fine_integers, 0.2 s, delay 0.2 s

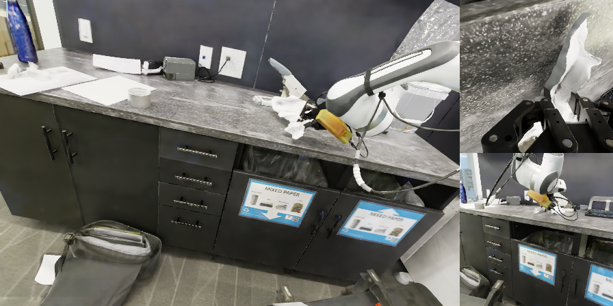R 738 -112 53, 65 20 -73, 26 85 47, 29. Camera 26 377 372, 80 -26 -54, -18 -97 18
73803,-11209,5344,5442,23833,4834,2927

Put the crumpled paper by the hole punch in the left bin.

71989,-10949,7727,5523,24111,4753,0
